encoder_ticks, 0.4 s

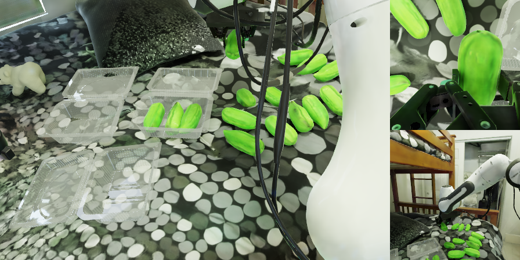R joints 24 40 -5 -88 -3 141 22, 725 242 171, 23 -1 -97, 1 100 -1, 50. Camera -250 176 724, 72 16 -67, 13 -99 -10
2319,2501,1987,1046,2012,3655,2303,50

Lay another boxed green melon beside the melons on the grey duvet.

2255,2583,1991,1162,2032,3659,2227,10
